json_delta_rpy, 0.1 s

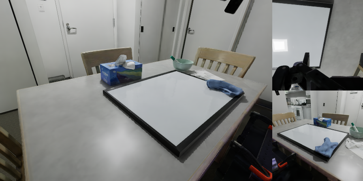R 310 176 348, 22 17 -96, -10 98 15, 88. Camera 185 511 315, 67 -58 -46, -64 -77 4

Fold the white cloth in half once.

{"arm": {"position": {"x": 11.9, "y": -7.1, "z": 0.2}, "rotation": {"roll": -0.8, "pitch": -0.2, "yaw": 1.4}}}
